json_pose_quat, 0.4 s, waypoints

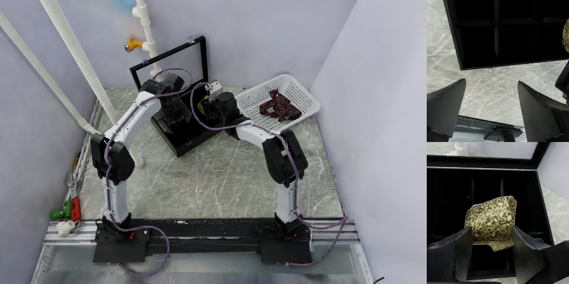R 509 -19 154, 81 50 -32, 55 -83 9, 51. L 389 104 175, 30 -3 -96, 56 -80 19, 74. Camera -156 -20 969, 50 -2 -86, -1 -100 2
{"right": {"position": [0.509, -0.019, 0.154], "rotation": [0.133, -0.769, -0.259, -0.569], "gripper": 0.051}, "left": {"position": [0.389, 0.104, 0.175], "rotation": [0.059, 0.940, 0.308, 0.138], "gripper": 0.074}}

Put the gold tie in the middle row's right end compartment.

{"right": {"position": [0.570, -0.044, 0.141], "rotation": [0.125, -0.803, -0.268, -0.517], "gripper": 0.041}, "left": {"position": [0.389, 0.104, 0.177], "rotation": [0.060, 0.939, 0.308, 0.140]}}
